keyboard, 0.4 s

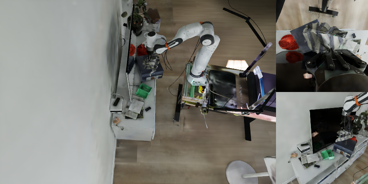R 118 1428 1221, 0 100 -1, -9 -1 -100, 13. Camera 2320, 0 87 50, 100 0 0

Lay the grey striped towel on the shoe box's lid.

> a2 r1 w56 x12
